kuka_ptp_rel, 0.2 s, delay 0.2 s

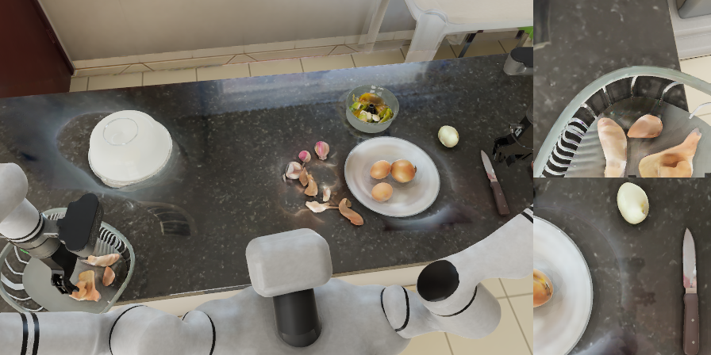R joints 65 21 -142 -45 -64 -111 171, 273 -478 163, 0 -1 -100, -12 -99 1, 20. L joints 64 -5 30 103 48 81 -83, 183 402 77, 0 1 -100, -98 17 0, 61. Camera -137 69 883, 52 -7 -85, -13 -99 0

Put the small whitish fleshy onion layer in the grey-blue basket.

R: GRIP(20.1)
L: PTP_REL {A1 -1.94, A2 2.51, A3 -2.12, A4 3.11, A5 -1.86, A6 -1.47, A7 -10.26}
L: GRIP(25.1)
